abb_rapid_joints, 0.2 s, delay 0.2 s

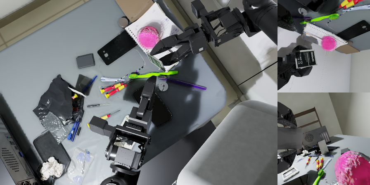R joints -28 -34 25 -51 -113 83 14, 400 -102 157, 14 98 -16, -36 -10 -93, 54. L joints 21 19 -22 -120 104 21 25, 332 -56 152, 57 -73 -39, 35 -22 91, 75. Camera 197 84 1040, 15 -10 -98, -53 -85 0
T_ROB_R: MoveAbsJ [-28.4,-33.6,25.1,-50.6,-113.1,82.9,13.6], vmax, fine, tool0;
T_ROB_R: g_MoveTo 53.5;
T_ROB_L: MoveAbsJ [20.8,18.7,-21.8,-119.6,104.2,20.6,24.7], vmax, fine, tool0;
T_ROB_L: g_MoveTo 74.7;

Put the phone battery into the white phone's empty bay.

T_ROB_R: g_MoveTo 35.4;
T_ROB_L: MoveAbsJ [21.6,16.7,-21.6,-112.7,113.0,21.2,9.6], vmax, fine, tool0;
T_ROB_L: g_MoveTo 73.5;
